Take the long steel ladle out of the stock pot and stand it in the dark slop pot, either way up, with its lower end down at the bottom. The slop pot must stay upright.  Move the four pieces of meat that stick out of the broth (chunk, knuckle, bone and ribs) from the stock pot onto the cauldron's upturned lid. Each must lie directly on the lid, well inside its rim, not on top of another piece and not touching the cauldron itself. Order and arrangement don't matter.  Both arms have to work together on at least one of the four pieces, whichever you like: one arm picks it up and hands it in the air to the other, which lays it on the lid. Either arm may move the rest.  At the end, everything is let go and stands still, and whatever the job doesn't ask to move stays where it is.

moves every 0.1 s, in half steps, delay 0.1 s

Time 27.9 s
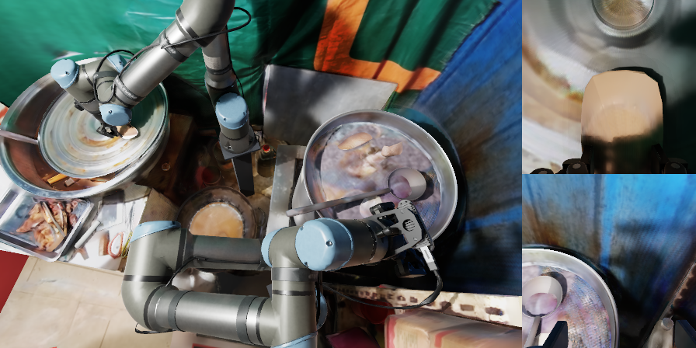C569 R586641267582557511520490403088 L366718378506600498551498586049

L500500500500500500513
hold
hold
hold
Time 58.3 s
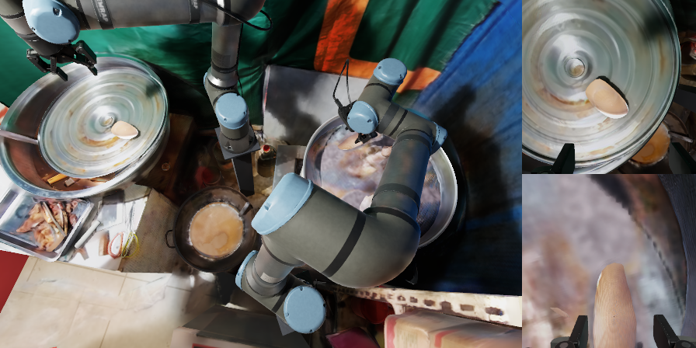C569 R585704367500600500458500591058 L368647383499600505597500523080

hold
hold
hold
R501530503500504500500
R500582504500510500500
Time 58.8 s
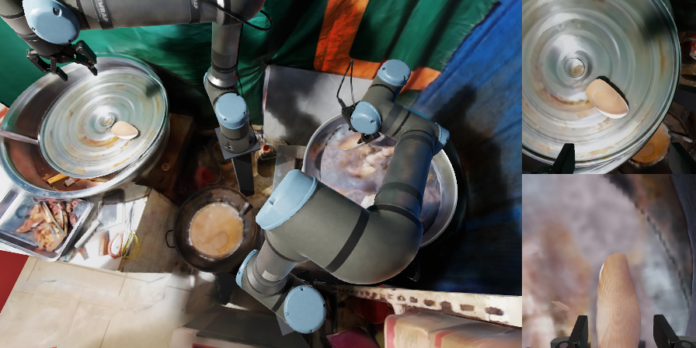C569 R586705367500600500459500591058 L368647383499600505597500523080

R498604504500512500500
R497566501500508500500
R499520502
hold
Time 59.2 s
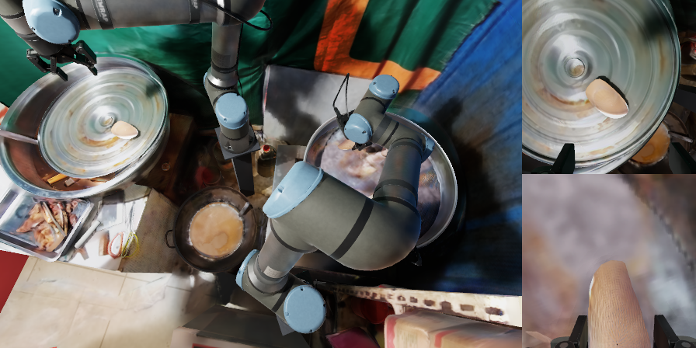C569 R586718368500600500465500594058 L368647383499600505597500523080

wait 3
R500502500
hold
R500504500
R498506499
R498506499
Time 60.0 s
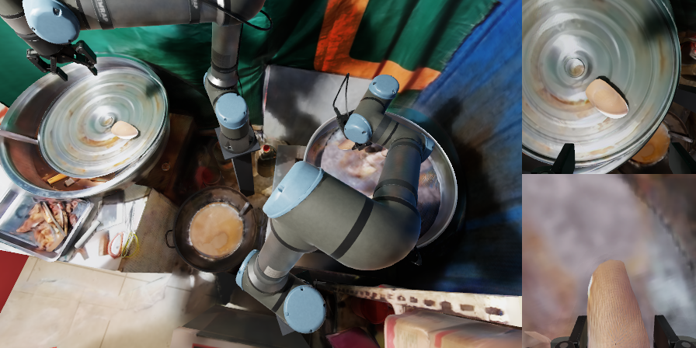C569 R586718368500600500465500594058 L368647383499600505597500523080

R498506499
R501506498
R501506498
R501504498
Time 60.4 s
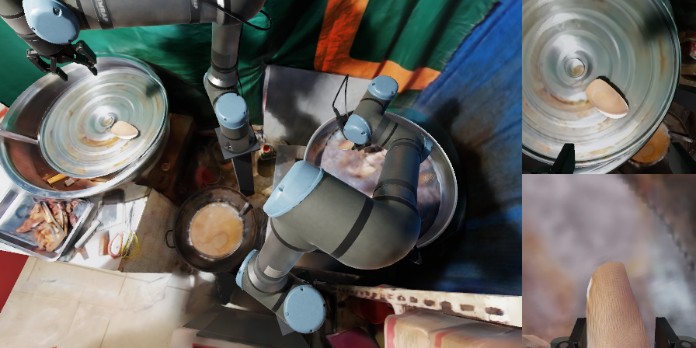C569 R586719368500600500465500594058 L368647383499600505597500523080

R500504500
R500506500
R501506498
R501506498
